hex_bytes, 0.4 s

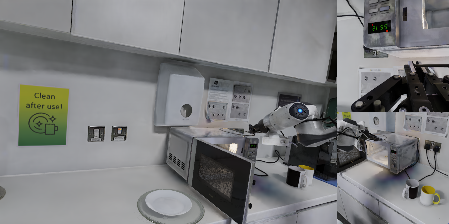R 467 171 1096, -11 43 90, -99 0 -12, 8. Camera 474, 1 10 99, 99 -11 0

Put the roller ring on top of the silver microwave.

700828AC5800800800FFF
